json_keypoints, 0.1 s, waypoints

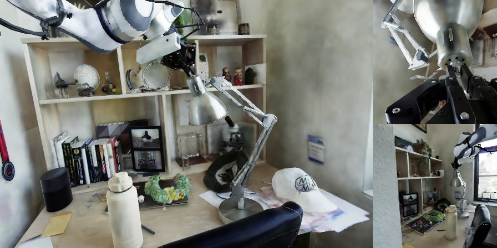R 734 -79 560, 72 -18 -67, 6 98 -20, 16. Camera 63 -385 523, 88 44 -19, 43 -90 -6
{"arm": {"points": [648.0, -56.9, 640.6, 732.9, -96.4, 563.5, 735.1, -61.7, 556.3]}}

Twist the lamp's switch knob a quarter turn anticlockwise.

{"arm": {"points": [644.1, -73.5, 642.9, 731.9, -92.5, 562.8, 729.3, -73.2, 557.9]}}
